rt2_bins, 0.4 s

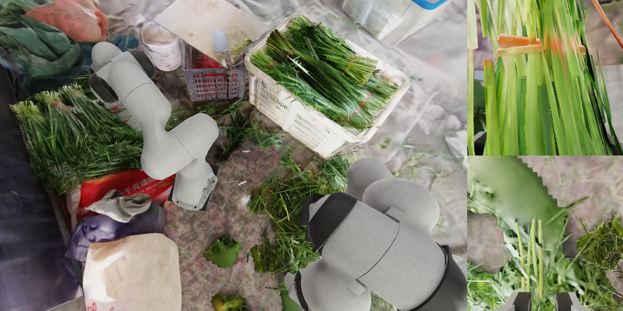R -303 -253 189, 20 -6 -98, 26 97 0, 18. L 427 913 112, 11 11 -99, -67 -72 -15, 70. Camera -208 81 1160, 34 9 -94, 28 -96 1

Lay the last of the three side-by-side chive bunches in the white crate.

0 128 128 128 128 128 128 194 128 128 129 128 128 128 43
